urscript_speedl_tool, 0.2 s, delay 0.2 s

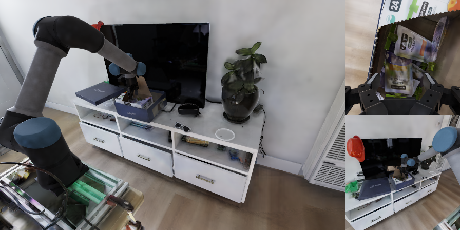R -314 541 1166, 0 100 0, 22 0 98, 75. Camera 698, -3 52 85, 100 6 0

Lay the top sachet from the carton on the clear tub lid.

speedl(in_tool([-0.008, -0.016, 0.047, -0.01, 0.00, 0.05]), a=5)
rq_move(178)
